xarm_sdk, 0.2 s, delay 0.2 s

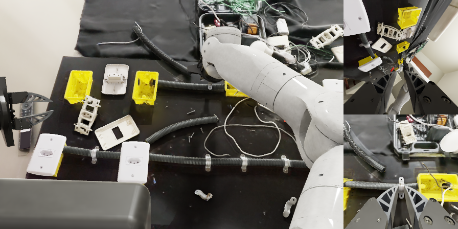R 597 -170 67, 42 0 -91, 0 -100 0, 12. L 389 230 210, 47 -74 -49, 80 11 59, 29. Camera 29 -79 819, 50 3 -86, 5 -100 0
right.set_servo_cartesian([597.5, -170.0, 67.1, -180.0, -25.0, 0.2])
right.set_gripper_position(113)
left.set_servo_cartesian([389.0, 229.9, 210.3, 129.6, 39.6, 60.3])
left.set_gripper_position(275)

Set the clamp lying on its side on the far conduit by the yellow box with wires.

right.set_servo_cartesian([596.2, -168.6, 44.9, -180.0, -24.9, 0.3])
right.set_gripper_position(53)
left.set_servo_cartesian([389.3, 229.9, 210.4, 129.6, 39.6, 60.3])
left.set_gripper_position(284)
